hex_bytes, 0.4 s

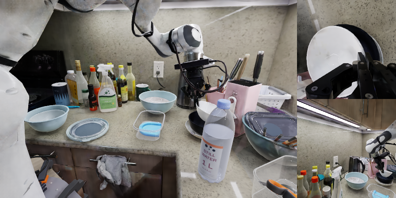R 211 262 620, 5 91 -41, -88 23 42, 5. Camera 400, 0 36 93, 100 0 0

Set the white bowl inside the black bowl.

7B48358DA7F780A815FFF
